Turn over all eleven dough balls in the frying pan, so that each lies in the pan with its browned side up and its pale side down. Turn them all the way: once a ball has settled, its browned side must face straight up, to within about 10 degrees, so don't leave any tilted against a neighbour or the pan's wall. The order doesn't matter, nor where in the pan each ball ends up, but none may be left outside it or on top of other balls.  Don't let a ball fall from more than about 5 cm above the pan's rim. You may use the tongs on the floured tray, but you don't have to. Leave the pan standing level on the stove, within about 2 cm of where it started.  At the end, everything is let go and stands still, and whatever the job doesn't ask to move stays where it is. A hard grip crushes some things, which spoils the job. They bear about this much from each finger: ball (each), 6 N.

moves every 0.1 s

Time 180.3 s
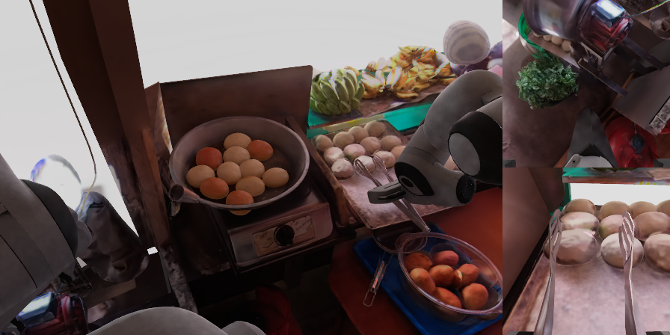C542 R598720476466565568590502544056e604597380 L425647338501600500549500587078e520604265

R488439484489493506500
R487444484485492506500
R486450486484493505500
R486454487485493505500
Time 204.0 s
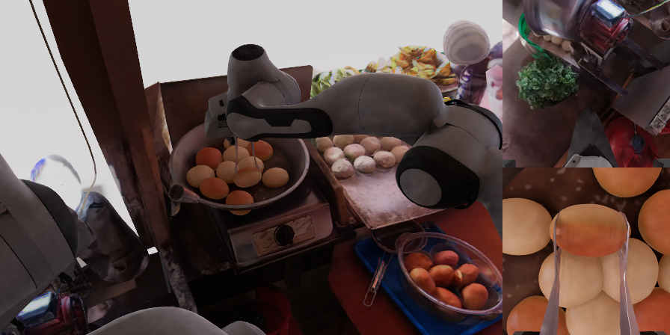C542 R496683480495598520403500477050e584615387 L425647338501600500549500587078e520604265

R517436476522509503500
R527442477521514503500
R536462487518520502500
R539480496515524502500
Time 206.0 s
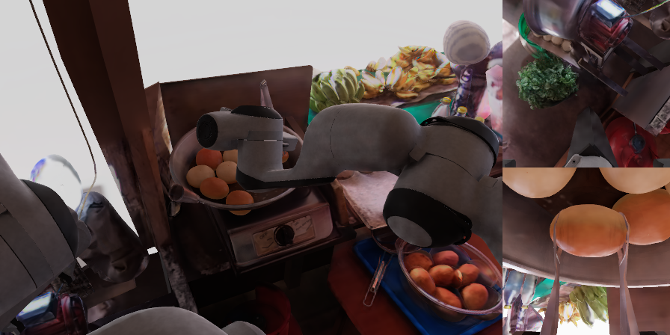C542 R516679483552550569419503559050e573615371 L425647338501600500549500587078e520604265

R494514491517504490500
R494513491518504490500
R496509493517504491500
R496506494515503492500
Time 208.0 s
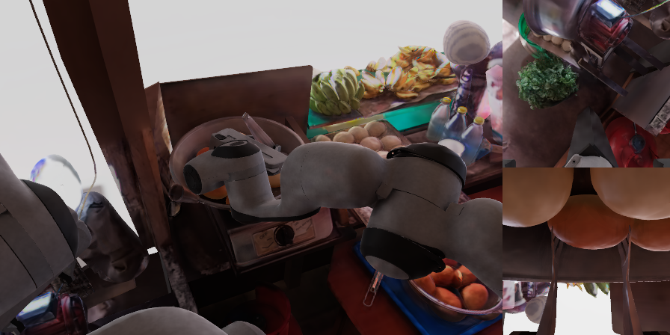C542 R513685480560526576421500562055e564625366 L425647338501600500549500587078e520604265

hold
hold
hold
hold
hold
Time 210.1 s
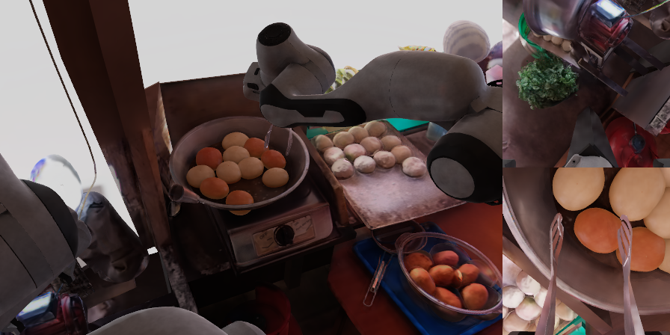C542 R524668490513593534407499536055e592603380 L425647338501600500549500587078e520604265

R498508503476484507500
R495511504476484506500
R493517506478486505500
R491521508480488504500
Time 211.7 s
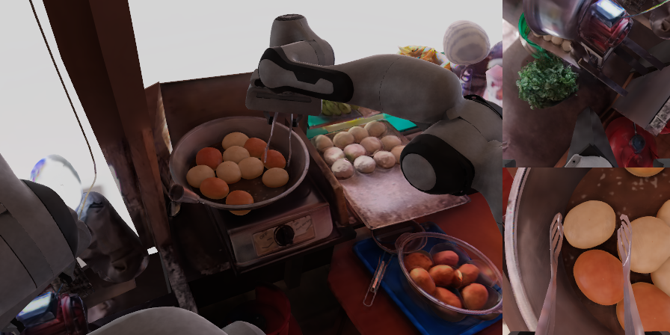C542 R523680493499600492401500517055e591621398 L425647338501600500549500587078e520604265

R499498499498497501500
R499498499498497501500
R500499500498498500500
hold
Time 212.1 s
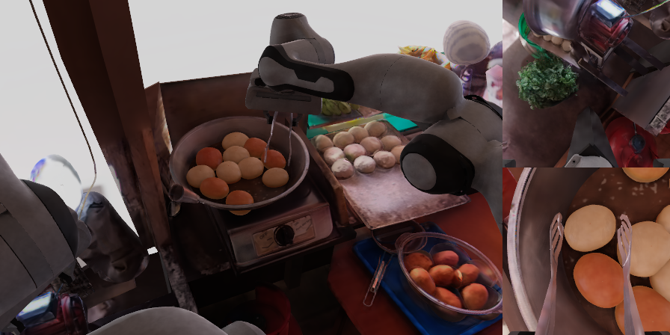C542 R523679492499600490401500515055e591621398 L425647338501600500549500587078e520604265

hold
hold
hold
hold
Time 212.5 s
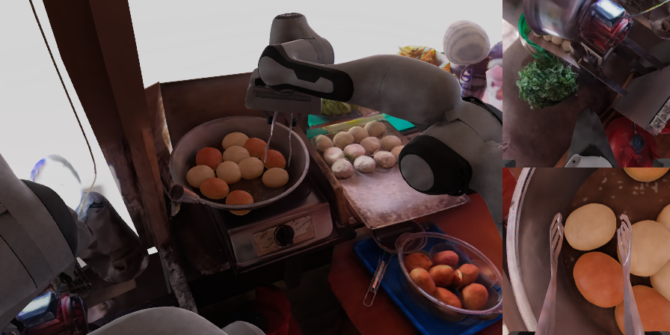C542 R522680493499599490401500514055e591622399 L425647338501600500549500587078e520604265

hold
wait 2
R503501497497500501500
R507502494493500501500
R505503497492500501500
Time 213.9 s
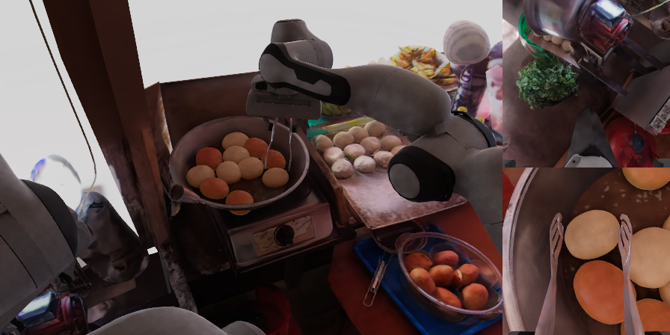C542 R523686492498597478401501514055e590634405 L425647338501600500549500587078e520604265

R497516495
R498515494
R498514493
R499511492
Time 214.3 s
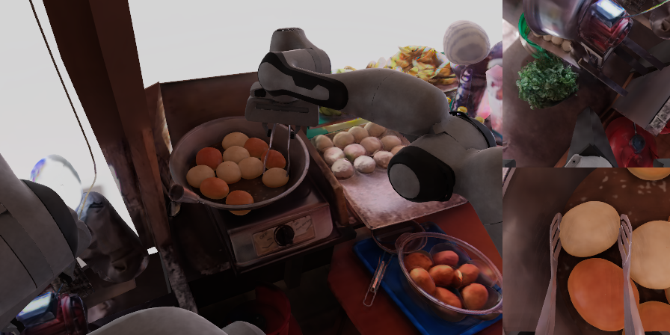C542 R522691492497597478401500514055e590634405 L425647338501600500549500587078e520604265

R500506492
R500504492
R500504491
R500505491
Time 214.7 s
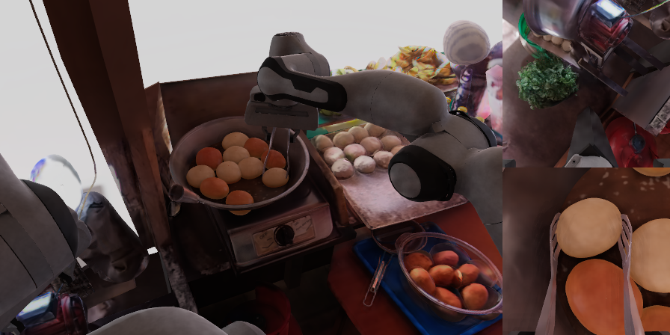C542 R522694491497597478401500514055e590633404 L425647338501600500549500587078e520604265

R501504492
R501503492
R501502493
R501500493
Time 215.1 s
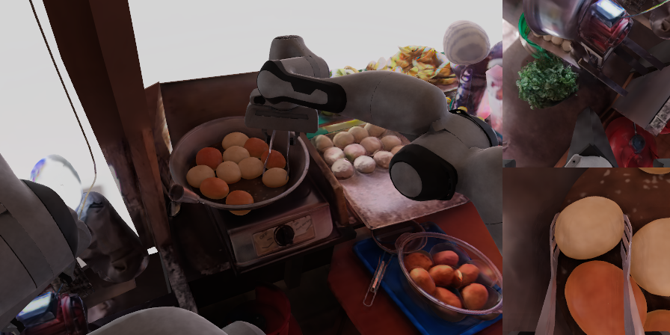C542 R522695491497597478401501514055e590632404 L425647338501600500549500587078e520604265

R501499494
R500498494
R500498494
R500498494501500500495
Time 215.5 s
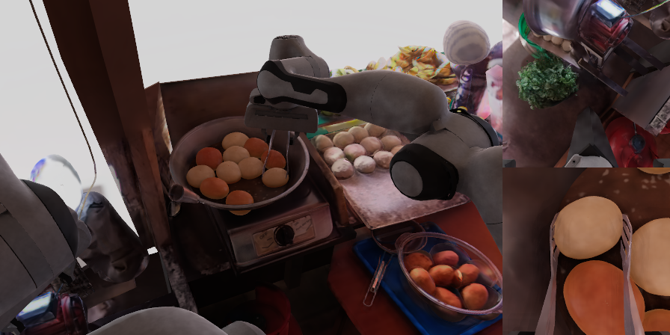C542 R521695491497598479401500514053e590631403 L425647338501600500549500587078e520604265

R502500493500500500495
R503504493499500499495
R505508495498500499495
R504509497498500499495
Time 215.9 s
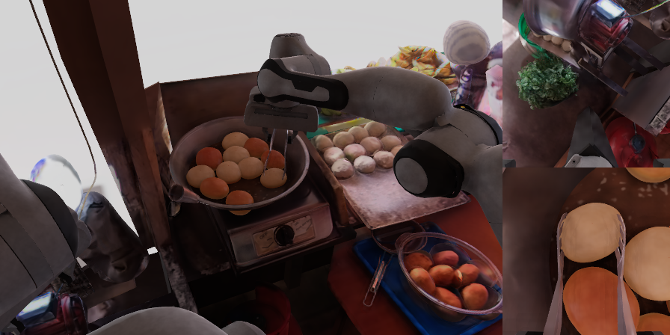C542 R521693489496598479401499515047e591628402 L425647338501600500549500587078e520604265

R503508499499500499495
R502507500499500499495
R501505500500499499495
R501504500500499499509
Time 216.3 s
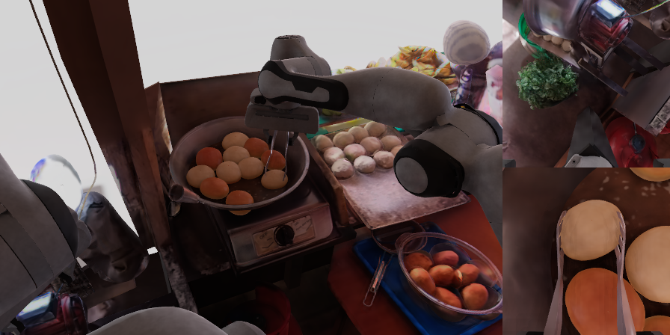C542 R522694489496598478401499515046e591628402 L425647338501600500549500587078e520604265

R501503500
R501503501
R500502501
hold
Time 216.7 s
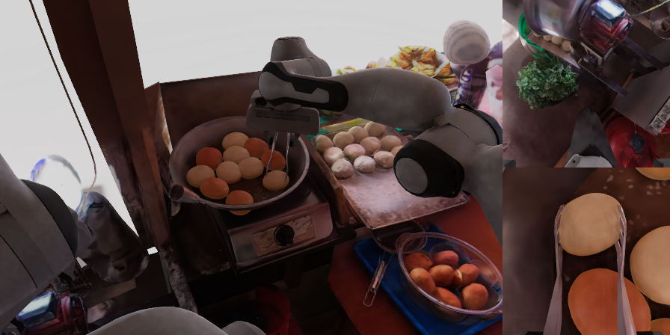C542 R522695489497597478401500514047e591628402 L425647338501600500549500587078e520604265

R498499501
R498499502
R498499502
R499499502
R499499502
R499499502
R499499502
R499499502
R499499502
R499499502
hold
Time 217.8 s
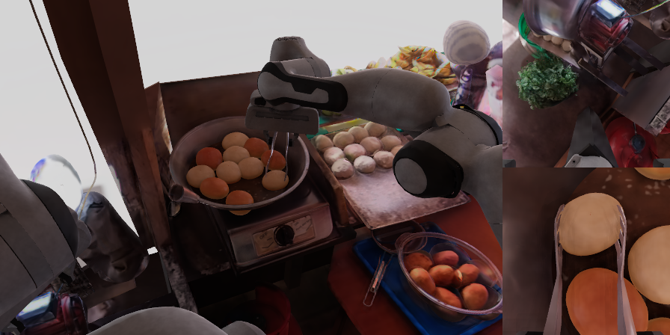C542 R522695489497598478401500514047e590628402 L425647338501600500549500587078e520604265

hold
hold
hold
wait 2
R501482497505501498500
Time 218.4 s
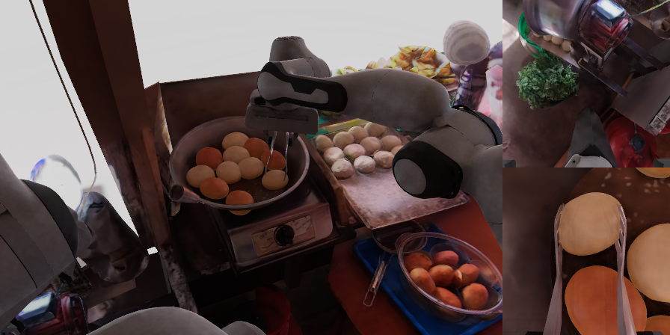C542 R522695489497598479401500514047e590628402 L425647338501600500549500587078e520604265

R500465494511501498500
R499445489518501497500
R500431481523502496500
R504431473525504496500
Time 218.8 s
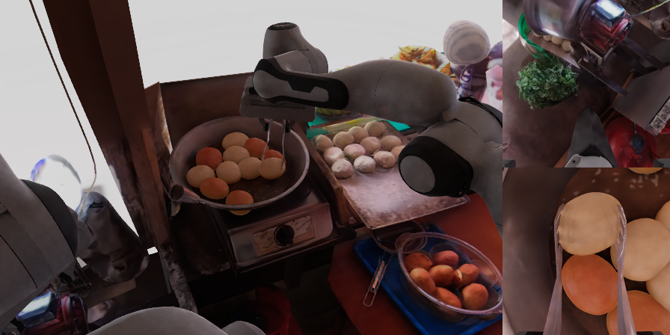C542 R519684491499600494401500513047e590621397 L425647338501600500549500587078e520604265

R508438467525506496500
R512458464524508496500
R514476464524509495500
R513490464523510495500
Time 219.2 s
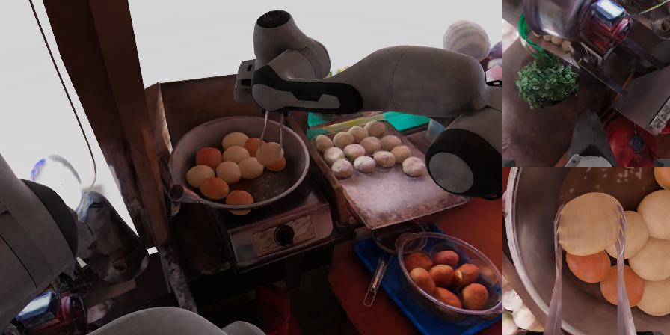C542 R517666485507596526402502521047e592604382 L425647338501600500549500587078e520604265

R510497465523510495500
R508498465522510495500
R506497466522510496500
R505497466522510495500
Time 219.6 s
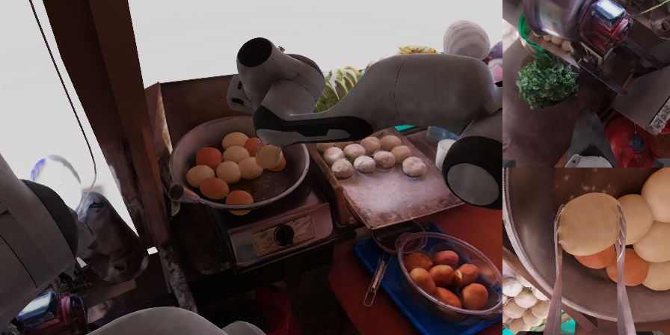C542 R515664477519585549405503531047e592598372 L425647338501600500549500587078e520604265

R504497467522509495500
R503499468522509494500
R503500469521510493500
R503506470521510491500
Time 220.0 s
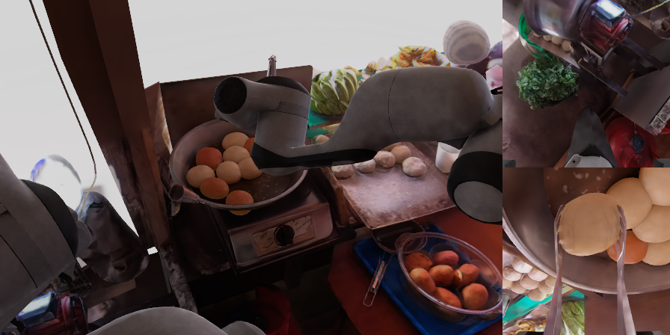C542 R512663469530568567409501540047e589597365 L425647338501600500549500587078e520604265

R501511472521509490500
R500525476520507490500
R499539479520505489500
R502539486515503491500
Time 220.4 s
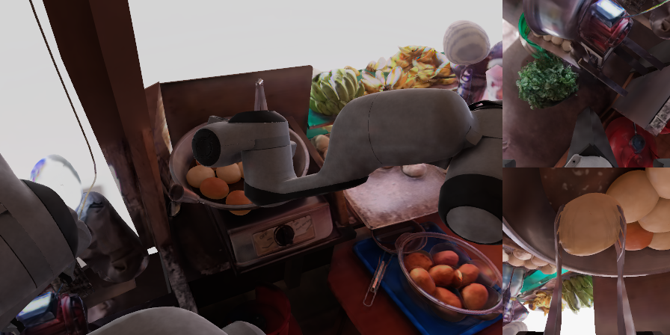C542 R509668462540549578411500546047e583600360 L425647338501600500549500587078e520604265

R503542487516502490500e478518495
R504542487517502490500e476521495
R506533489514502492500
R504533487514501492500
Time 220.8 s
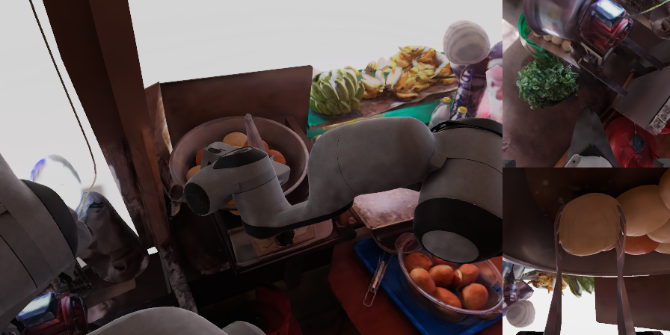C542 R508677459544532584412499547047e576606359 L425647338501600500549500587078e520604265

R503531486515501491500
R503526488513501491500
R504522491511501493500
R505513496506501495514
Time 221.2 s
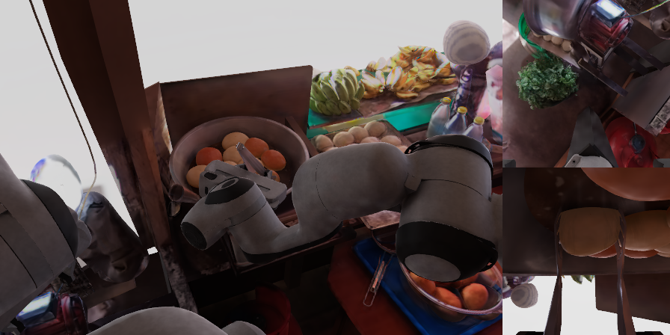C542 R507685455546517587411500546047e570613357 L425647338501600500549500587078e520604265

R506507500503501497508
R508503502
R509501503500502499495
R509502502
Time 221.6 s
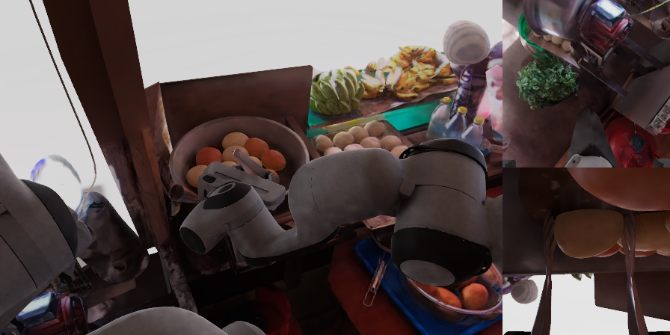C542 R506686455546513588411499546057e568615356 L425647338501600500549500587078e520604265

R509503501500502499495
R508504499
R507505498
R506504497
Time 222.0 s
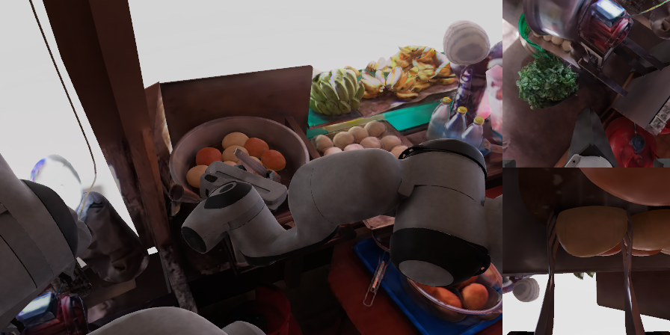C542 R507687456547512587412500547056e568615356 L425647338501600500549500587078e520604265

R505503497
R503501497
R502500498
R503483502494500504500
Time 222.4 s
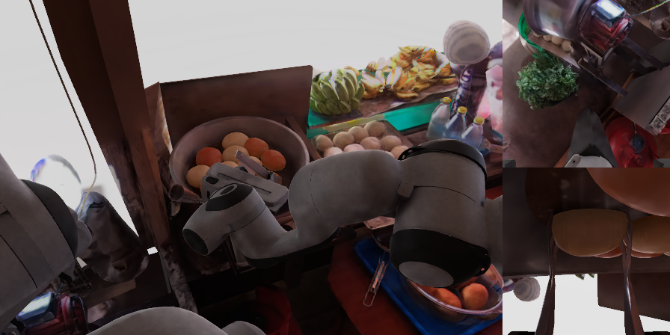C542 R508687455547512587412501547055e569614356 L425647338501600500549500587078e520604265

R505466506488500507500
R508450511481500510500
R510438516475499513500
R514440520472498514500
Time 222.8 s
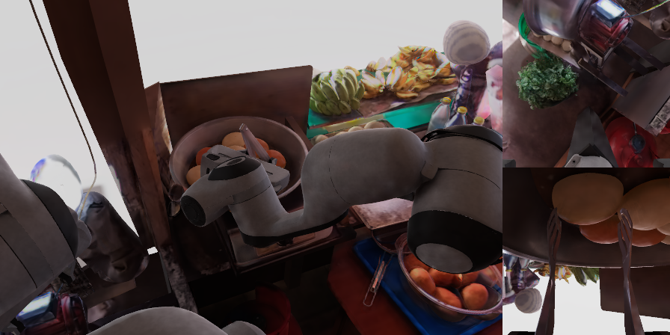C542 R509675458547528584413499550055e575607358 L425647338501600500549500587078e520604265

R516446522471497515500
R516465521471497515500
R514482520472497515500
R511494520473496514500
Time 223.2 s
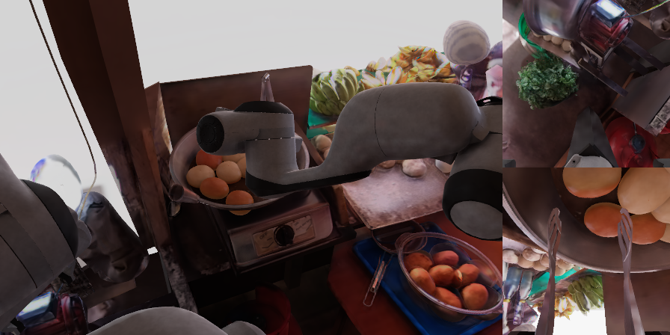C542 R514663465542557571414500550055e586598362 L425647338501600500549500587078e520604265

R509500522474496514500
R507500523475496514500
R506498525475496515500
R505496526476496515500
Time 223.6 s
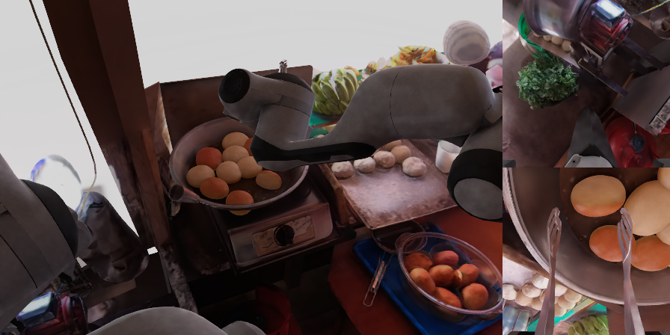C542 R519666470533579552414502551055e591597367 L425647338501600500549500587078e520604265

R505495527476496516500
R504497528477496516500
R503500529477496516500
R503504530477497515500
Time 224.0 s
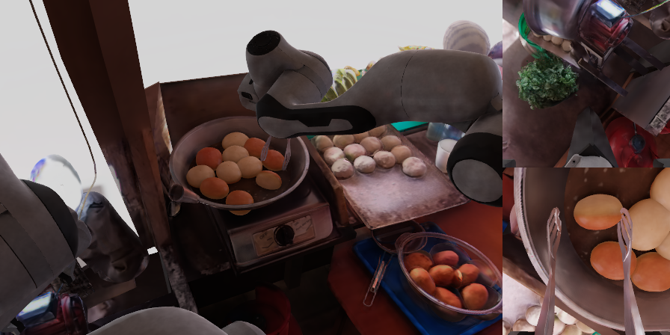C542 R522667475521592533413502550055e594597373 L425647338501600500549500587078e520604265

R502507530477497515500
R501513530477497515500
R500517529477497515500
R498512524484497511500
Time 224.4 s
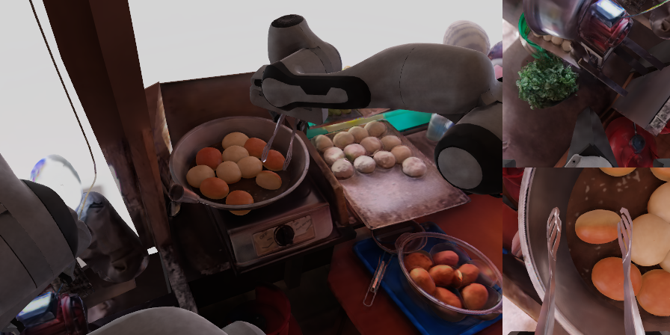C542 R526672481506600506413502550055e595603383 L425647338501600500549500587078e520604265

R497512523487497510500
R496510520488497510500
R496509517488497510500
R497506518490497509500
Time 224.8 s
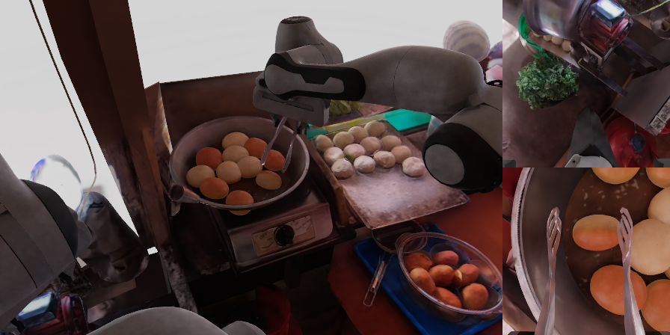C542 R526678483500600492413504549055e594608389 L425647338501600500549500587078e520604265

R498505518492497508500
R498503516494497508500
R498502515495498508500
R498501514495498507500
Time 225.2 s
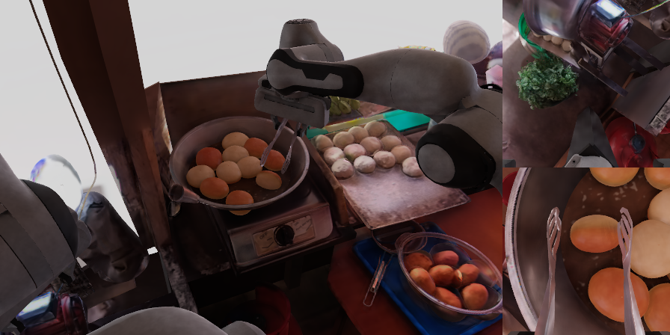C542 R527681485496599485413504549055e594612394 L425647338501600500549500587078e520604265

R499501513495498507500
R499500513496498507500
R499498513497498506500
R499496513499498505500
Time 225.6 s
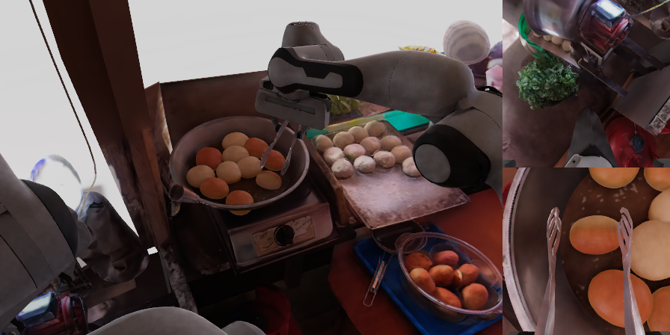C542 R527683486494598481413504549055e595615396 L425647338501600500549500587078e520604265

R498493512500498505500
R498492511500497505500
R498492510500498505500
R499492510500498505500
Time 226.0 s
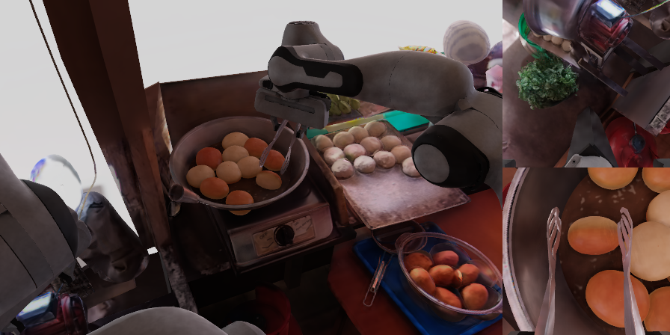C542 R526683486492598481413503548055e595615396 L425647338501600500549500587078e520604265

R500494510500498504500
R501497507
R500499504
R498501501
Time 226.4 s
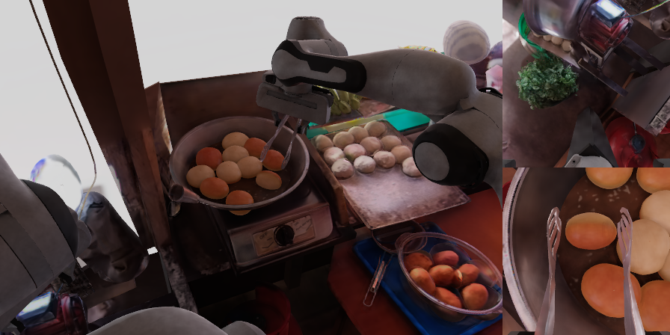C542 R527681489490597480412500547055e596617398 L425647338501600500549500587078e520604265

R498501498
R498500498
hold
hold
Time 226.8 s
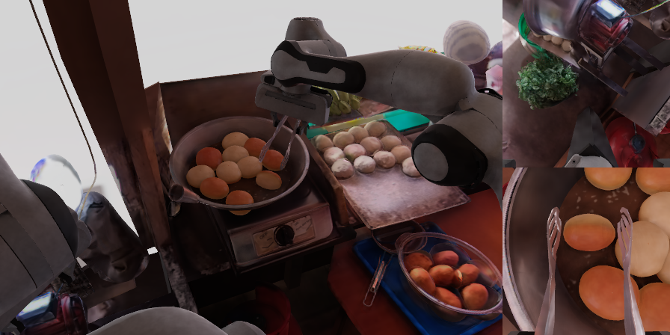C542 R526682489489597480412500547055e595617398 L425647338501600500549500587078e520604265

hold
R498509496504501497500
R496518493508501495500
R495528491508501495500
R497534488507501495500
R502530488505501495500
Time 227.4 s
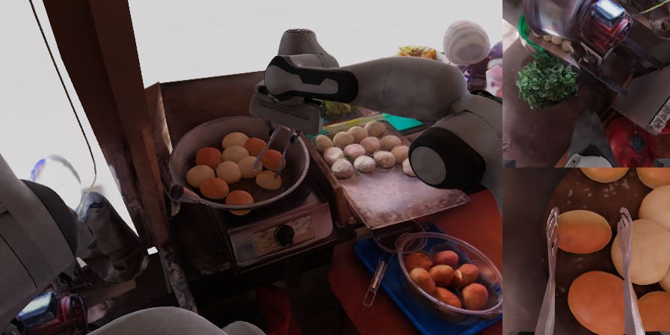C542 R522689487490598483411499546055e593617397 L425647338501600500549500587078e520604265

R505524491504502496500
R507514494504502496500
R507508496504502496500
R507503497504502496500
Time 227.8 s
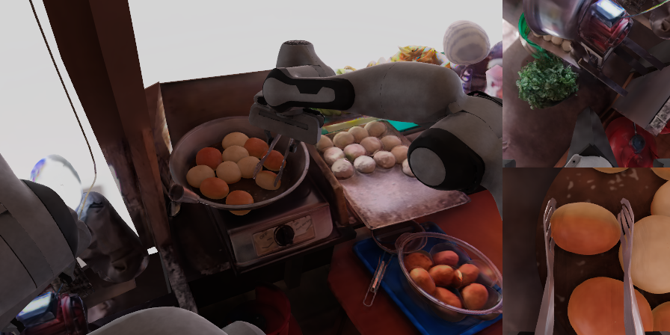C542 R522694485491598483411499546055e593617396 L425647338501600500549500587078e520604265

R506500498504502496500
R506500498504502497500
R506499498504502497500
R506500498504501497495
R506499497503501497495
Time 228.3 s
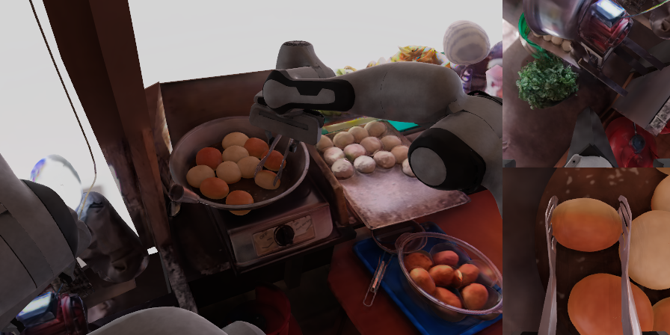C542 R523695486492599486412499547051e593616396 L425647338501600500549500587078e520604265

R505499496502501497495
R504500496501501498495
R503500498500500499495
R502501499500500500495
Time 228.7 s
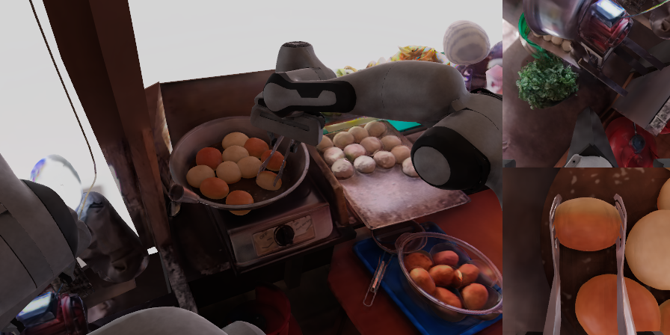C542 R524694484494599487412501548047e593614394 L425647338501600500549500587078e520604265

R501501501500500500495
R500501501500500500495
R498484499505499498509
R497467497509499495500
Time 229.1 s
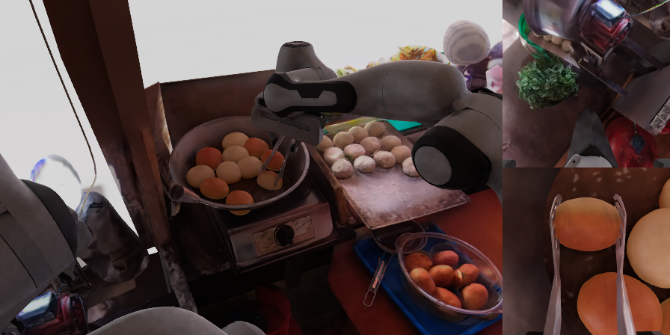C542 R524693485495599490412501547047e593613393 L425647338501600500549500587078e520604265

R495447493515500492500
R493433487519500490500
R493435485521500489500
R494442484522500489500
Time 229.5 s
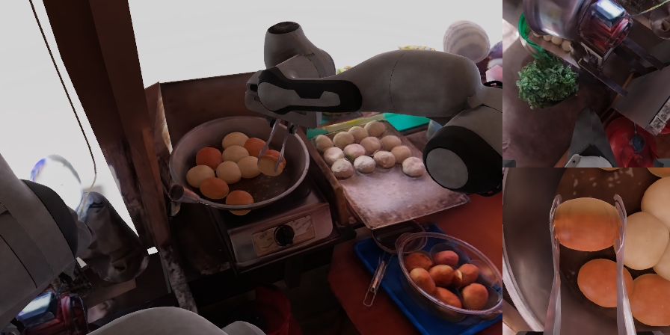C542 R522675483506599510412501547047e593606385 L425647338501600500549500587078e520604265

R497462486522500489500
R499479488521501489500
R500491489521501488500
R499495490521500488500
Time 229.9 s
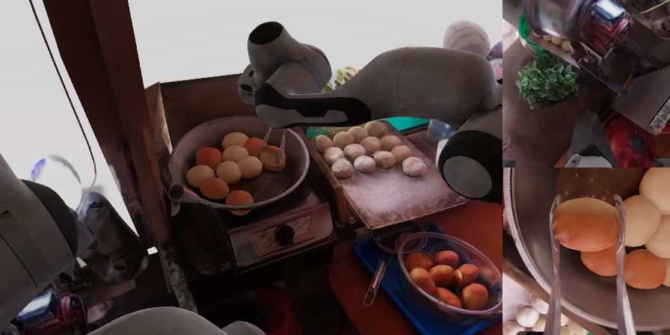C542 R521666479519592533412501548047e593600376 L425647338501600500549500587078e520604265

R498496489521500488500
R497494488522500489500
R497494488522500489500
R497494488522500489500
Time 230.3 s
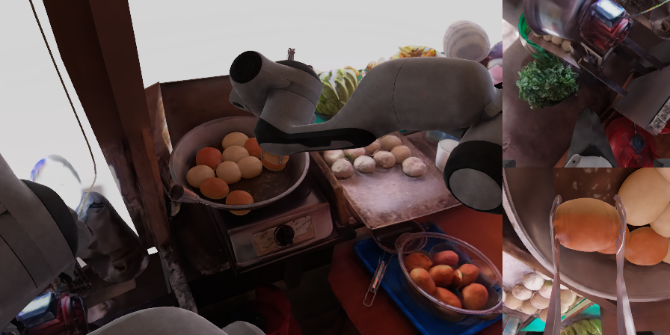C542 R520664476530578554412501548047e591598370 L425647338501600500549500587078e520604265

R497499487521500489500
R496505487521500489500
R495518486521500488500
R494530485521501488500
